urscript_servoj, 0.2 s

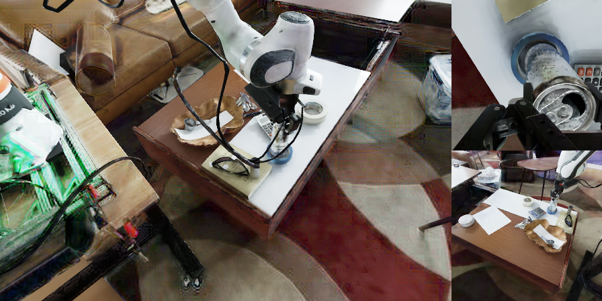R joints -37 66 13 -88 -23 152 3, 587 -262 146, -1 2 -100, 26 97 1, 54. Camera 153 -603 725, 33 53 -78, 77 -63 -11
servoj([-0.6477, 1.1597, 0.2329, -1.5442, -0.4038, 2.6536, 0.0483])
rq_move(97)

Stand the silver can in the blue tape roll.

servoj([-0.6310, 1.1901, 0.2157, -1.5165, -0.4147, 2.6748, 0.0594])
